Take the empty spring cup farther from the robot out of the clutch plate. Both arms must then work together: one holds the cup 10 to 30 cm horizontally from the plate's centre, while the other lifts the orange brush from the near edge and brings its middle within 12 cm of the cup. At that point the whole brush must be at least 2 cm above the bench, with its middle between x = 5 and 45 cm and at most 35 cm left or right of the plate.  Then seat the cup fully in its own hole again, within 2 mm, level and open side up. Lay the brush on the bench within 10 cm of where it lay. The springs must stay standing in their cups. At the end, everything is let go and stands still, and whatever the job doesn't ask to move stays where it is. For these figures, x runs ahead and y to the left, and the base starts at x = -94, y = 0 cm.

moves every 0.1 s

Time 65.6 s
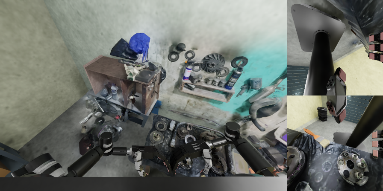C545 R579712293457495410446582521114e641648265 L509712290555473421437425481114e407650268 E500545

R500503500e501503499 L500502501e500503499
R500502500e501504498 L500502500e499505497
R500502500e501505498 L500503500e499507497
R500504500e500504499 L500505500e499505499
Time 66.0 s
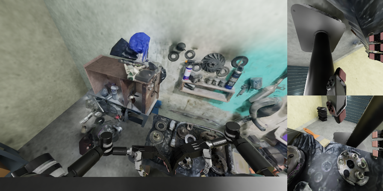C545 R579712294457495410446582521114e641648266 L509712290555473421437425481114e407650269 E500545

R500503500e500504499 L500503500e499504499
R500503500e501504498 L500503500e499506497
R500504500e501504499 L500504500e500504499
R500503500e501503499 L500503500e500504499
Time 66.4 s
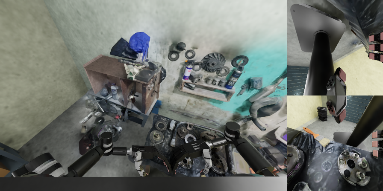C545 R579712294457495410446582521114e641648266 L509712290555473421437425481114e408650269 E500545

R500503500e501504498 L500503500e499505498
R500504500e500504499 L500503500e499504499
R500503499e500503498 L500503500e499504499
R500503499e501504498 L500503500e500505498
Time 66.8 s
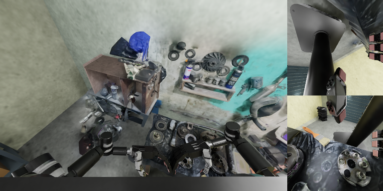C546 R582713293457495410446582521114e644649266 L513713290556473421437425481114e411651267 E500545

R500503500e500504499 L500504500e500504499
R500503500e500503499 L500503500e500503499
R500503500e501504499 L500503501e499505498
R500503500e501505498 L500503500e499506497
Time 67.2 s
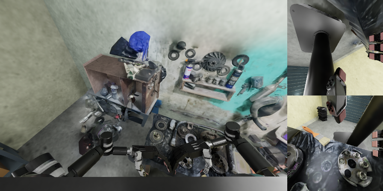C546 R582713293457495410446582521114e644649266 L513713290556473421437425481114e411651268 E500545

R500503500e500503499 L500503500e499503498
Re500501499 Le499501499
Re500501499 Le499501499
Re500501499 Le499501499
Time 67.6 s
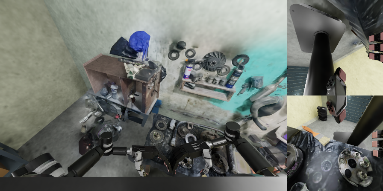C546 R582713294457495410446582521114e644649266 L513713290556473421437425481114e411651268 E500545

Re500501499 Le499501498
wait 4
R502499500 L498499500
R504497500 L496497499
R505493501 L493494499
R505489501 L491491500
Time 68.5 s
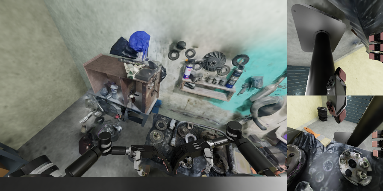C546 R584710294457494410446582520114e646649265 L511710290556473421437425481114e407653265 E500545

R506489500 L491491500
R506489500 L491491499
R506489500 L491491499
R505491500 L493493500
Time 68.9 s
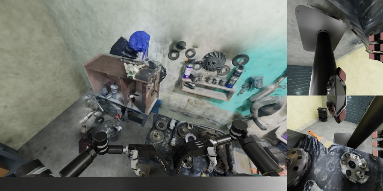C546 R586705294457494410446582520114e649648263 L507706289556473421437425481114e401655262 E500545

R505491500 L493492500
R506489500 L492491500
R506489501 L491491500
R506489501 L491490499
